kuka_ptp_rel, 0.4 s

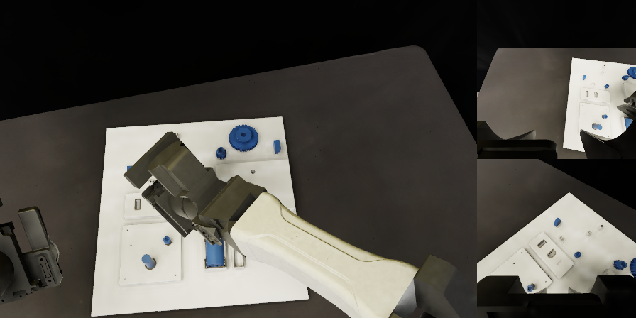R joints 36 114 87 -25 0 -1, 401 34 77, 51 36 -78, 59 -81 1, 35. L joints 0 74 71 -42 0 1, 336 251 210, 71 0 -70, -1 -100 -1, 74. Camera 146 -1 754, 44 -11 -89, -25 -97 -1

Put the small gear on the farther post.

R: PTP_REL {A1 -6.52, A2 -1.49, A3 -6.05, A4 11.17, A5 -0.03, A6 0.37}
R: GRIP(34.9)
